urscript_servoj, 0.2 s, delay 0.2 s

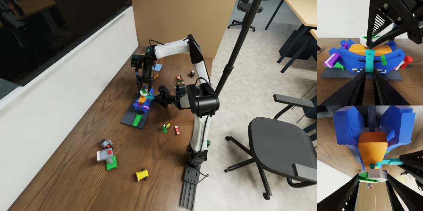R joints 16 116 101 -64 -30 108, 393 -51 144, 1 51 -86, -100 0 -2, 52. L joints -63 111 46 33 -60 -28, 319 -48 102, 97 2 -24, 2 -100 0, 16. Camera 117 508 782, 19 -59 -79, -95 -31 0
servoj([0.2744, 2.0325, 1.7708, -1.1208, -0.5227, 1.8924]) # right
rq_move(116) # right
servoj([-1.1004, 1.9359, 0.8077, 0.5839, -1.0537, -0.4848]) # left
rq_move(213) # left

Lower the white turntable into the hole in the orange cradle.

servoj([0.2775, 2.0411, 1.7331, -1.0794, -0.5214, 1.8943]) # right
rq_move(124) # right
rq_move(231) # left
